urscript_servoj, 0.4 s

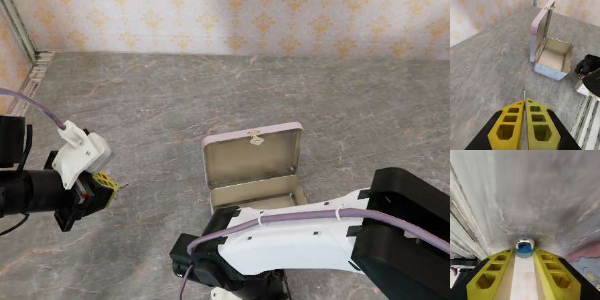R joints 69 112 67 -66 14 -33, 125 -86 13, 9 -41 -91, 96 26 -2, 23. L joints -1 49 38 -38 34 32, 231 193 170, 50 -60 -62, -77 -64 0, 0. Camera -98 -19 697, 62 6 -78, 7 -100 -2
servoj([1.2083, 1.9509, 1.1714, -1.1571, 0.2405, -0.5829]) # right
rq_move(192) # right
servoj([-0.0201, 0.8605, 0.6653, -0.6550, 0.5999, 0.5654]) # left
rq_move(254) # left

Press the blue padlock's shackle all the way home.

servoj([1.2085, 1.9509, 1.1715, -1.1586, 0.2407, -0.5829]) # right
rq_move(149) # right
rq_move(255) # left
